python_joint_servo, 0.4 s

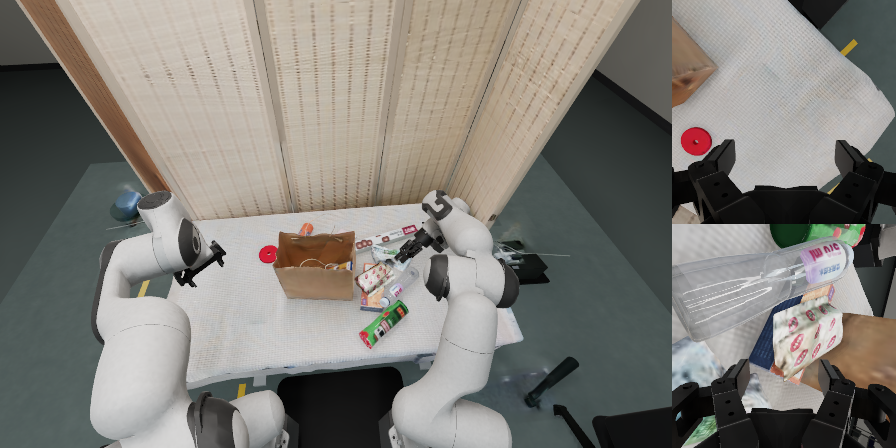R joints -16 49 -1 -80 35 87 77, 587 -275 104, -36 71 -61, -31 52 79, 60. L joints 19 -26 0 -135 0 108 108, 391 382 373, 0 0 -100, -71 70 0, 85. Camera -55 0 1165, 62 -1 -79, -3 -100 -1
right.servo_j([-0.277, 0.862, -0.020, -1.392, 0.618, 1.520, 1.337])
right.gripper.move(0.060)
left.servo_j([0.327, -0.455, -0.004, -2.352, 0.001, 1.893, 1.888])
left.gripper.move(0.085)

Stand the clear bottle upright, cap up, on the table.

right.servo_j([-0.222, 0.512, 0.001, -1.884, 0.545, 1.941, 0.842])
right.gripper.move(0.068)
